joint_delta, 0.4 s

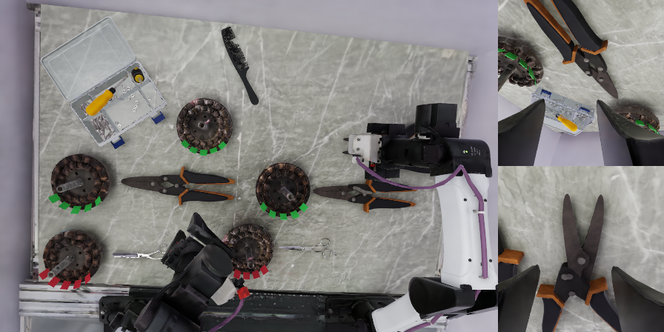R joints 0 135 120 -78 -19 -92, 452 -281 69, -3 33 -94, 100 4 -2, 73. L joints -36 84 73 -65 -3 91, 273 160 170, 23 -11 -97, -77 59 -25, 52. Camera 477 96 804, -10 -8 -99, 5 -100 8

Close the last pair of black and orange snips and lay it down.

R508504504515496503501 L500500500500500500499
